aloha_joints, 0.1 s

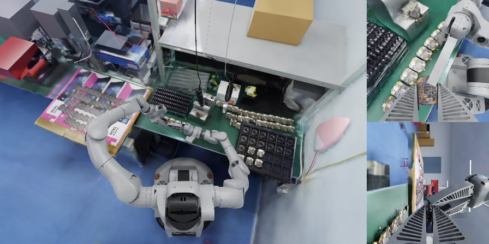R joints -46 -28 -35 -67 -71 53 -22, 539 104 117, 30 95 0, 0 0 100, 11. L joints -49 44 136 -93 -66 25 -44, 548 130 132, 7 -41 -91, -98 -18 1, 41. Camera -105 -6 1406, 46 0 -89, 0 -100 -1
[-0.847, 0.768, 2.377, -1.629, -1.160, 0.434, -0.769, 0.34, -0.810, -0.483, -0.602, -1.178, -1.246, 0.923, -0.385, 0.09]

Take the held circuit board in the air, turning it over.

[-0.847, 0.768, 2.377, -1.629, -1.159, 0.434, -0.768, 0.29, -0.807, -0.483, -0.602, -1.176, -1.245, 0.923, -0.385, 0.02]
